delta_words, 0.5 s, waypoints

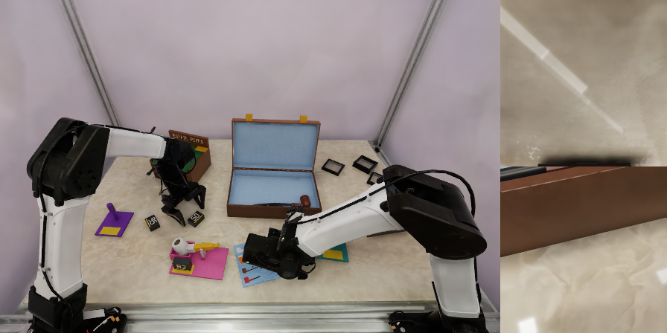R 126 613 402, 22 61 76, 96 -1 -27, 76. L -174 611 486, 32 92 -21, 57 -1 82, 76. Camera 638, 1 65 76, 100 -1 0

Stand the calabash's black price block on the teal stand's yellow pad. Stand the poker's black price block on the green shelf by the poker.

R left 1 down 7 away 9 tipaway 0 open 1 L right 8 down 9 near 3 tipaway 0 open 1
